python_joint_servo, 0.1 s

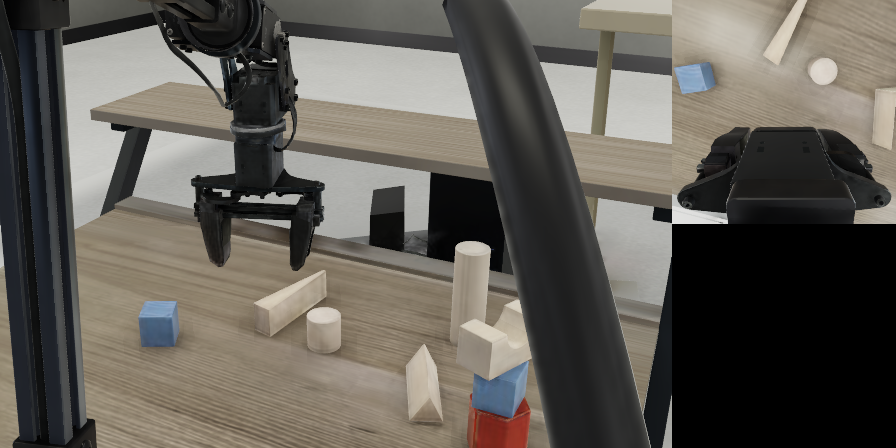R joints 18 6 13 0 70 -3, 303 94 110, -1 -1 -100, 35 -94 0, 51. Camera -190 -231 378, 82 43 -39, 46 -89 0
arm.servo_j([0.313, 0.112, 0.222, 0.004, 1.224, -0.061])
arm.gripper.move(0.051)

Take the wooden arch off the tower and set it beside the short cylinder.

arm.servo_j([0.218, 0.068, 0.240, 0.001, 1.236, -0.088])
arm.gripper.move(0.052)
